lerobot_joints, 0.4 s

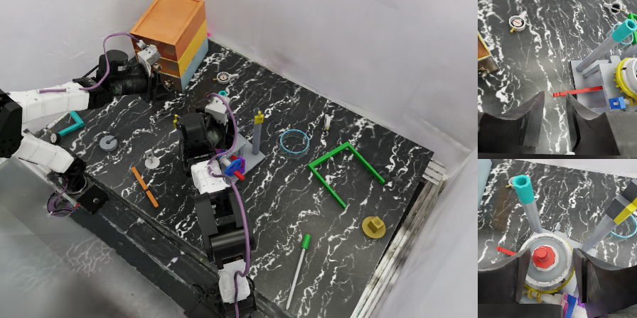R joints 54 99 61 15 38 15, 361 20 171, 93 22 -31, 24 -97 0, 60. L joints -2 69 38 6 20 -9, 358 228 174, 84 -38 -39, -29 -92 28, 30. Camera -167 -423 1105, 42 31 -85, 60 -80 1
{"right_j1.pos": 54.1, "right_j2.pos": 98.8, "right_j3.pos": 60.8, "right_j4.pos": 15.4, "right_j5.pos": 37.6, "right_j6.pos": 14.7, "right_grip.pos": 67, "left_j1.pos": -2.1, "left_j2.pos": 68.5, "left_j3.pos": 37.9, "left_j4.pos": 6.0, "left_j5.pos": 19.9, "left_j6.pos": -8.8, "left_grip.pos": 33}

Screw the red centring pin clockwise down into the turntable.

{"right_j1.pos": 36.4, "right_j2.pos": 96.4, "right_j3.pos": 57.5, "right_j4.pos": 22.4, "right_j5.pos": -21.3, "right_j6.pos": -7.5, "right_grip.pos": 67, "left_j1.pos": -2.1, "left_j2.pos": 68.5, "left_j3.pos": 37.9, "left_j4.pos": 6.0, "left_j5.pos": 19.9, "left_j6.pos": -8.8, "left_grip.pos": 33}
